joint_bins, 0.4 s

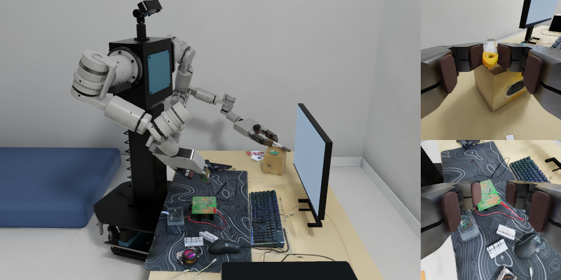R joints 152 -101 -26 -90 154 -149 49, 386 -291 259, 2 75 -67, 100 -6 -3, 50. L joints -61 -58 70 -84 -133 51 108, 539 527 134, 85 -49 -20, -51 -86 -2, 22. Camera 940 -1678 962, -32 88 -34, 94 34 0

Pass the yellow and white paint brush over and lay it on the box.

128 128 128 128 128 128 128 126 128 126 127 126 134 127 124 54
